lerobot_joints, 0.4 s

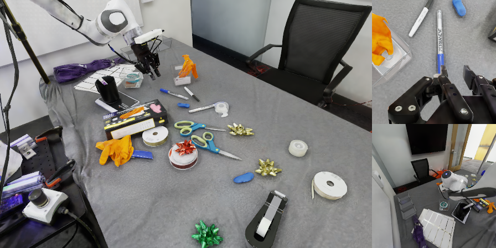R joints -125 -52 138 -97 3 136 -87, 664 126 92, 15 -48 -86, -95 -32 1, 33. Camera 283 -725 590, 39 64 -66, 82 -57 -7
{"j1.pos": -125.3, "j2.pos": -52.1, "j3.pos": 138.3, "j4.pos": -97.0, "j5.pos": 2.6, "j6.pos": 136.2, "j7.pos": -87.3, "grip.pos": 37}

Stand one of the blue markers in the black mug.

{"j1.pos": -128.6, "j2.pos": -55.9, "j3.pos": 140.1, "j4.pos": -92.5, "j5.pos": 3.5, "j6.pos": 138.0, "j7.pos": -88.8, "grip.pos": 38}
